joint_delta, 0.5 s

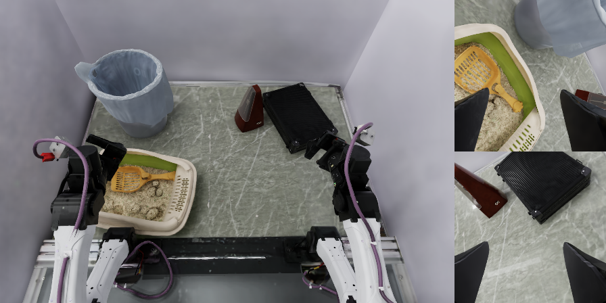R joints 0 34 43 -29 6 25, 252 -308 251, 93 -11 -35, -24 -91 -35, 88. L joints 0 34 52 -49 -17 -54, 215 329 260, 82 31 -48, 57 -56 61, 88. Camera -177 8 946, 52 -3 -86, -1 -100 2

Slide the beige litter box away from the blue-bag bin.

R697548548401621615500 L604526533467644621500
